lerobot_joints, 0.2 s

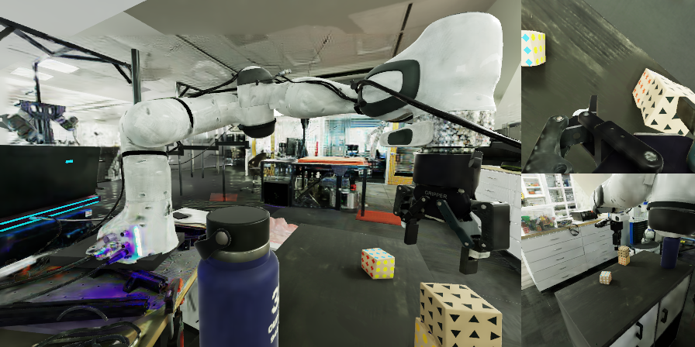R joints -136 -72 95 -103 75 100 108, 596 -203 501, 1 0 -100, 25 -97 0, 86. Camera 346 -535 669, -8 99 -11, 100 8 0
{"j1.pos": -136.1, "j2.pos": -72.4, "j3.pos": 95.5, "j4.pos": -103.4, "j5.pos": 74.6, "j6.pos": 99.7, "j7.pos": 108.0, "grip.pos": 98}

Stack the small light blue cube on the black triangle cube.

{"j1.pos": -127.8, "j2.pos": -71.4, "j3.pos": 95.6, "j4.pos": -108.6, "j5.pos": 73.9, "j6.pos": 101.6, "j7.pos": 86.7, "grip.pos": 98}
